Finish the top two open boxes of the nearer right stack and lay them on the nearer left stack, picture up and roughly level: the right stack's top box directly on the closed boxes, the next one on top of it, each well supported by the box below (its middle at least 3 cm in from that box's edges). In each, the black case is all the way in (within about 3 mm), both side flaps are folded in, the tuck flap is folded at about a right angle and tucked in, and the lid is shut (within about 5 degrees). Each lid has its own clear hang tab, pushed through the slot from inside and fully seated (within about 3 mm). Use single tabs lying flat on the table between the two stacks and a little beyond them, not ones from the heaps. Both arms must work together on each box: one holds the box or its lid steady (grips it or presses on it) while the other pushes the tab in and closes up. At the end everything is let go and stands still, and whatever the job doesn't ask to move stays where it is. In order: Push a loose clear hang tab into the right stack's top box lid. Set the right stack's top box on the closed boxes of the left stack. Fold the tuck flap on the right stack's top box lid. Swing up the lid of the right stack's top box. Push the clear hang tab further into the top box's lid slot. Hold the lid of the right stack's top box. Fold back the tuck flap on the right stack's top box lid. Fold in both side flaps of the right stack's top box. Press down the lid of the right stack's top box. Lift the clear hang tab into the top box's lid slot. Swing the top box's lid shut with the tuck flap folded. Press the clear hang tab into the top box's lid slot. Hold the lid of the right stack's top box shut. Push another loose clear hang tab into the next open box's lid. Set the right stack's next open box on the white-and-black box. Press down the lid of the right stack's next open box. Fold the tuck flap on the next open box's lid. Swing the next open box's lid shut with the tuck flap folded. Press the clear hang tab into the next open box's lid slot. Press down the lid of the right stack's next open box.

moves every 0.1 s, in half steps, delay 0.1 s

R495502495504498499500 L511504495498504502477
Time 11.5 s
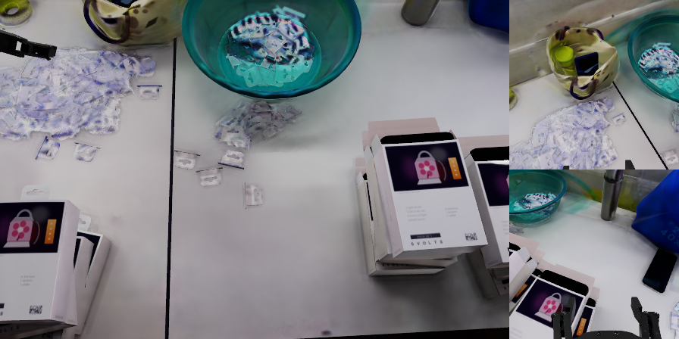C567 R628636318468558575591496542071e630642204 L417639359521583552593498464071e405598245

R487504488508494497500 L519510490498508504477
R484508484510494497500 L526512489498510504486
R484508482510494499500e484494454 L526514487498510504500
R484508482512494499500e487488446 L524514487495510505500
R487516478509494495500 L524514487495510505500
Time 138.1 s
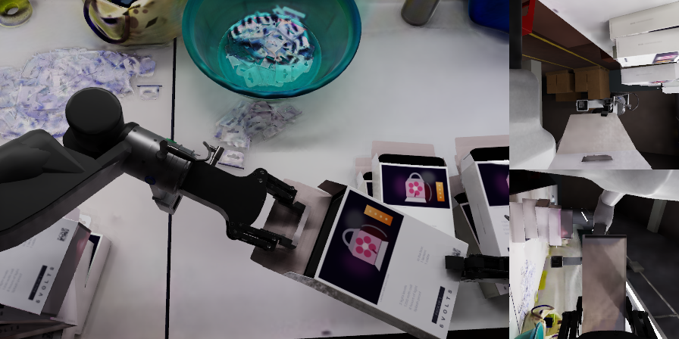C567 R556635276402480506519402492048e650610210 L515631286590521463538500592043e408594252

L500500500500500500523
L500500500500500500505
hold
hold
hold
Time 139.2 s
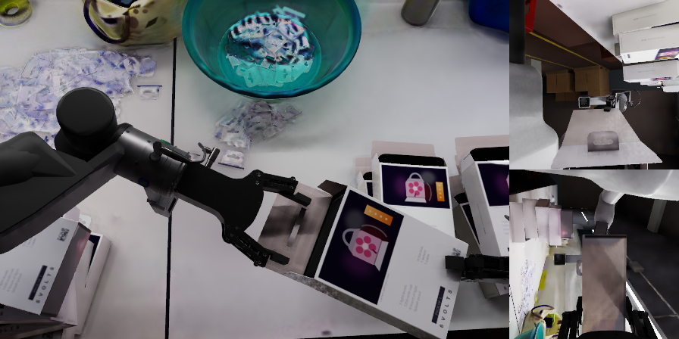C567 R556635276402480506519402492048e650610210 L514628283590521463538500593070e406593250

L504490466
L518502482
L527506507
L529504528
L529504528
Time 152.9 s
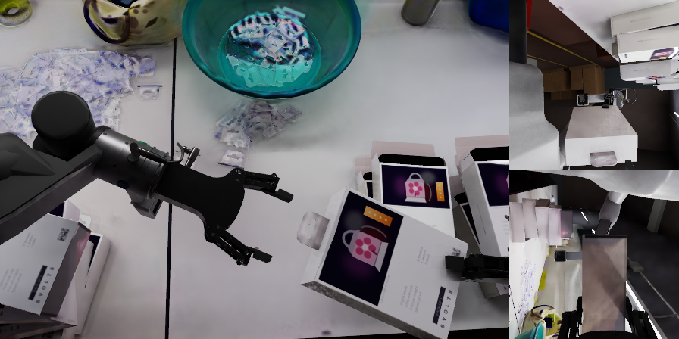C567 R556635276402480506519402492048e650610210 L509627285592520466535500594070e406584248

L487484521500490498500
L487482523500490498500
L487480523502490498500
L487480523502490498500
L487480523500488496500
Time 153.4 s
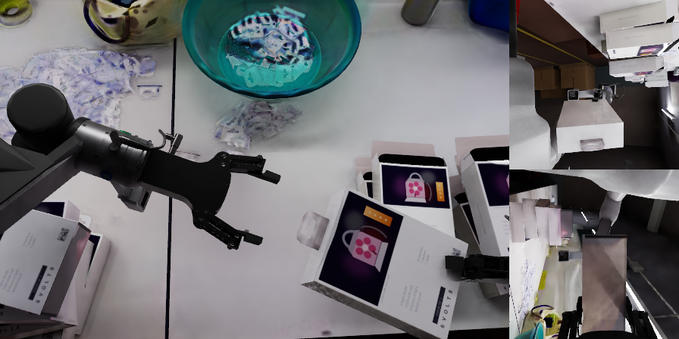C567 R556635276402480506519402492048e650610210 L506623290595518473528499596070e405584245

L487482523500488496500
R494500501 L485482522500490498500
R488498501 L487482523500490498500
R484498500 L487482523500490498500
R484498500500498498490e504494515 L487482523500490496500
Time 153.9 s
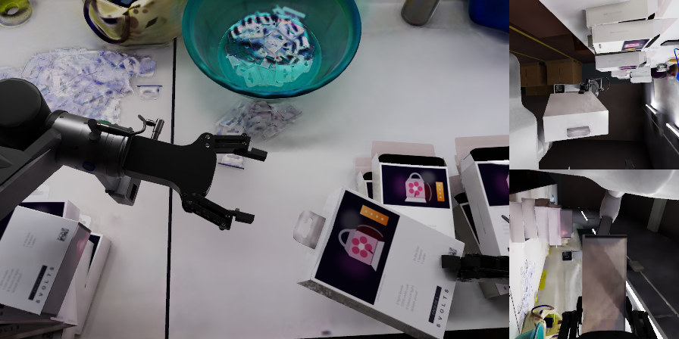C567 R555634276402480506519402492048e650610210 L503619295597516481519499598070e403584241

R484498500 L487480523502488496500
R484498498 L485480522502488498500
R484498500 L487480521500490498500
R480498502 L487480521500490496500
R474496501500498498490 L487482521500490498500
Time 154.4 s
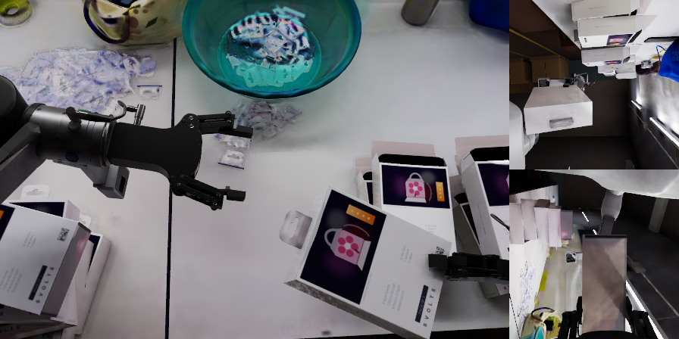C567 R551634276402481506519402492048e650609213 L499614300599513490510498599070e402584238

R470496498 L487482523500490498500
R470494498 L487480523500490496500
R470496500500496500490 L485482522500490498500
R470494500 L485482522500490498500
R469494502 L487480523502490496500
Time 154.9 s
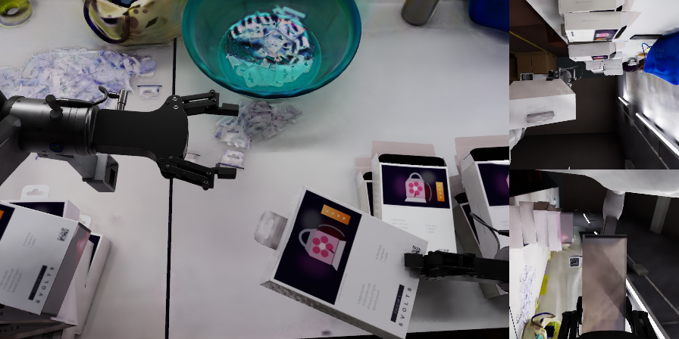C567 R543634276402482504518402494048e650610217 L496610305599511499502499600070e402585236

R480494502 L492488515502492498500
R480494502502498498490 L490488513500492498500
R476494501 L490484517500492498500
R472492501 L487482521500490498500
R470494500 L487480521500490498500
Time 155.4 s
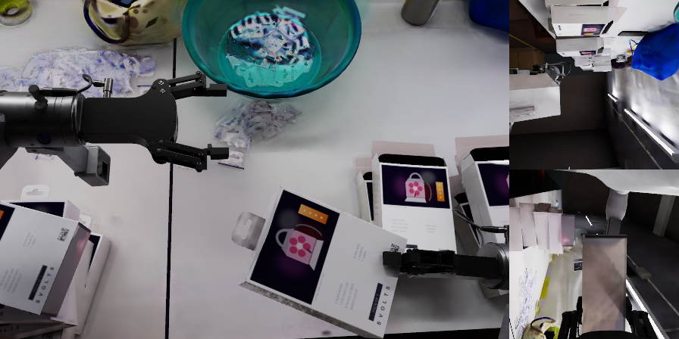C567 R537633276401483503517402493048e649615218 L494607310599509506494498600070e401585234

R470492500 L485480520500490496500
R470492500500498500490 L487480523500490496500
R470492500 L485482522500490498500
R480492502 L490488513502492500500
R480492502 L490486515502492498500
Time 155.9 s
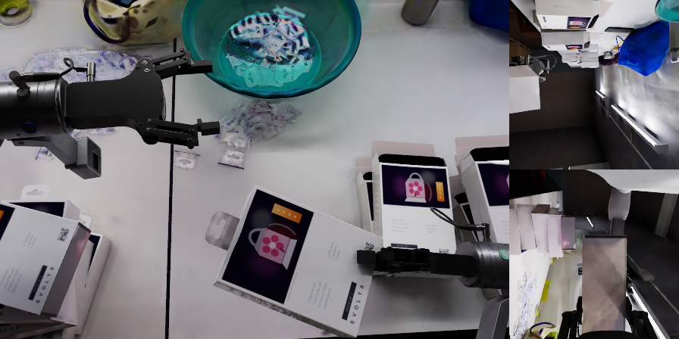C567 R530632276401484503516401494048e647622219 L491602315599507514486499599070e401585232

R476496501500498498490 L490484517500492498500
R472494499 L487482521500490498500
R470492500 L487482521500490496500
R470492500 L485480520500490496500
R469492502502498500490 L485482520500490498500
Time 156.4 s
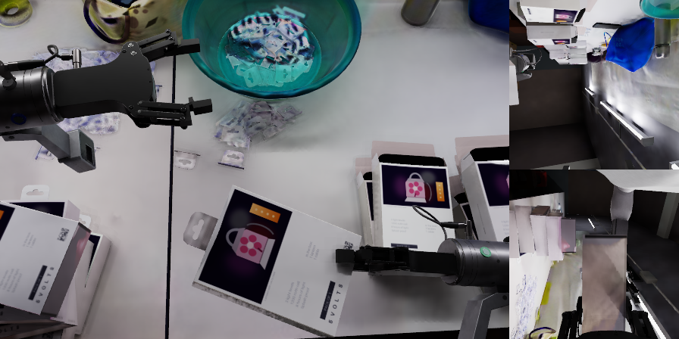C567 R524632277401485502515401495048e644627220 L488599319598504521479499598070e400585230

R470492500 L485480520500490498500
R480492502 L492486515500494498500
R480494502 L490486515500492498500
R476496501500498500490 L490486519500490498500
R470494500 L488480519502490498500
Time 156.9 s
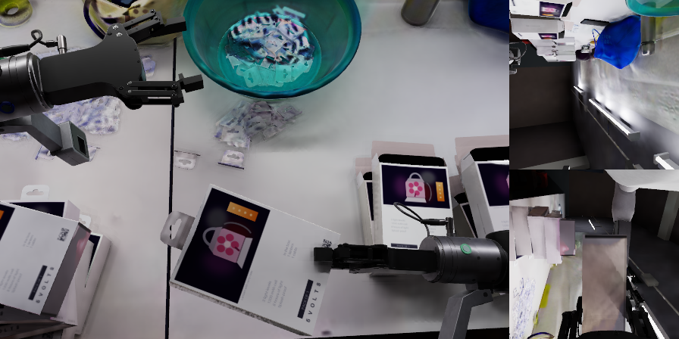C567 R517631277401485501515401494048e640633223 L485595324596503529471500596070e400586229

R470494500 L488480519500492498500
R469492502500498500490 L486480518500490496500
R469492502 L485482520500490496500
R469492502 L488482519500490498500
R480494502 L492488515500494500500
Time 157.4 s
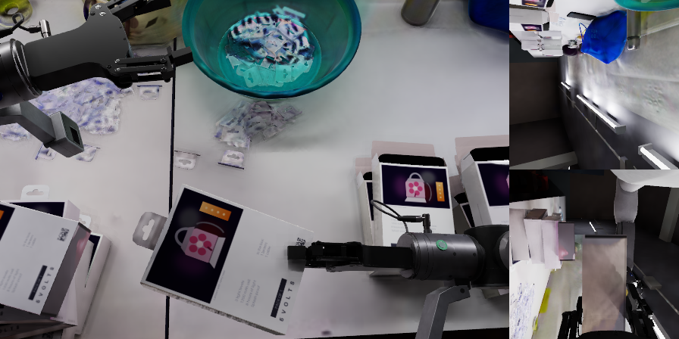C567 R510630277401486499514401495048e636639226 L482591328593500537463500593070e400586228

R480494502 L497492506
R476496501500498498490
R472494501
R469494502
R469496502
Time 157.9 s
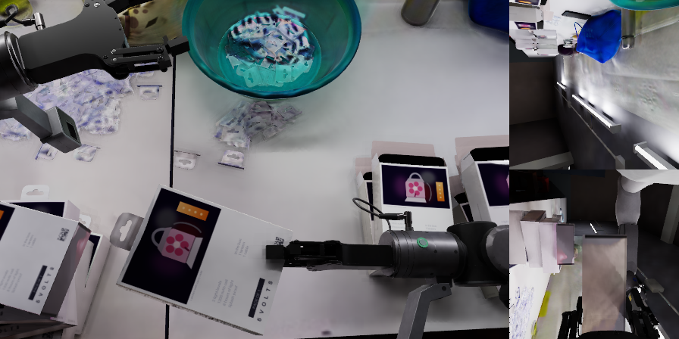C567 R504629277401487498513401495048e632644229 L481589330592500538462500592070e400586228

R469496502500498498490
R469498504
R481496506e479518507
R481498504
R475498503
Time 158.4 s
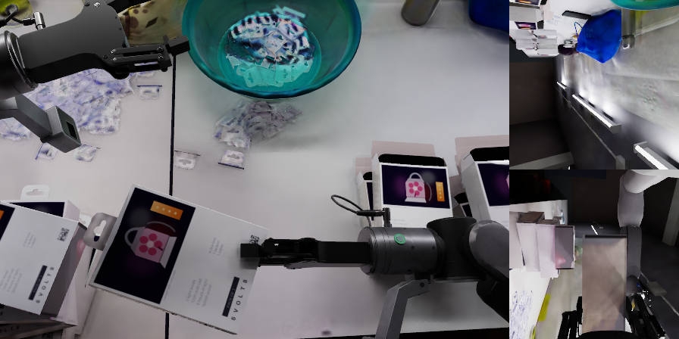C567 R497628277401487497513401495048e626648232 L481589330592500538462500592070e400586228

R469498502
R469496502500498500490
R469496502
R469496504500498498490
R469496502
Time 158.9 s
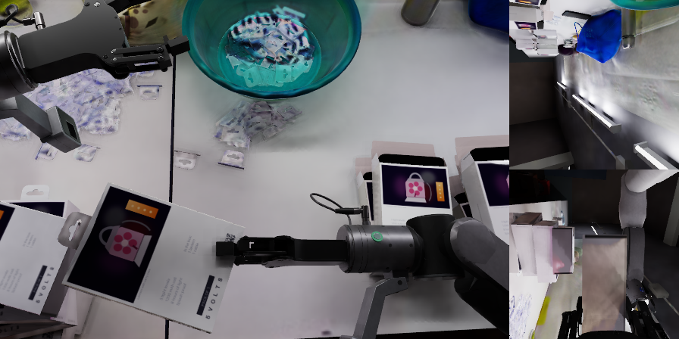C567 R490627277401488497512401496048e620652235 L481589330592500538462500592070e400586228

R479496503
R480498502
R475500505
R469498502498498498490
R469496502
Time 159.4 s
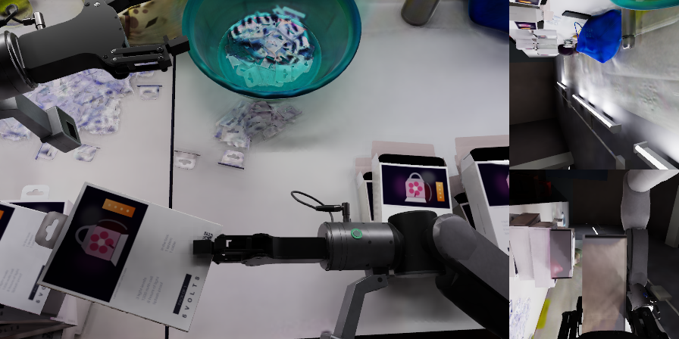C567 R484627277401489496511401496048e615655239 L481589330592500538462500592070e400586228

R469496502
R469496502
R468498502
R477498503
R479498503
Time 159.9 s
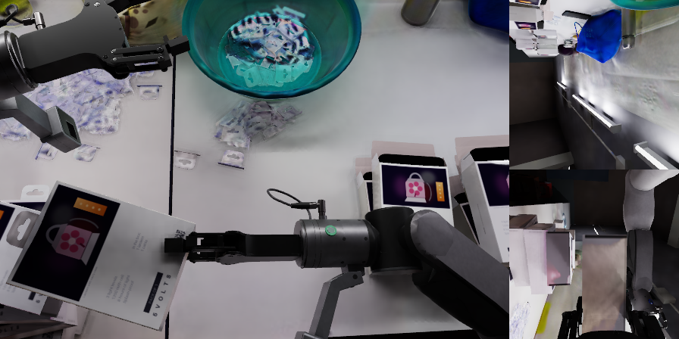C567 R477626277401489495511401497048e608657242 L481589330592500538462500592070e400586228

R475498503500498498490
R469498502
R469496502
R468498502
R468498502500498498490
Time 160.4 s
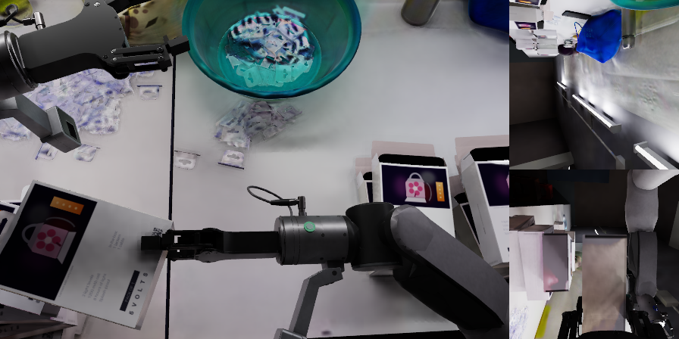C567 R470625278401490494510401497048e602658245 L481589330592500538462500592070e400586228

R469498502
R481496504
R479500503
R473502505500500496490
R469502502
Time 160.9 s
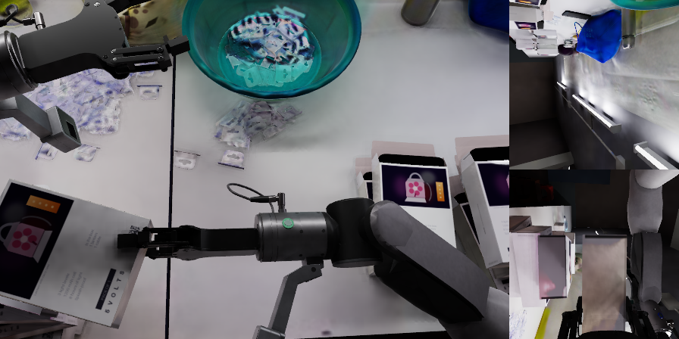C567 R464625278401491494509400498048e596659248 L481589330592500538462500592070e400586228

R469498502500498498490
R471500504
R475500505500500498490
R479502503499500496490
R479504503
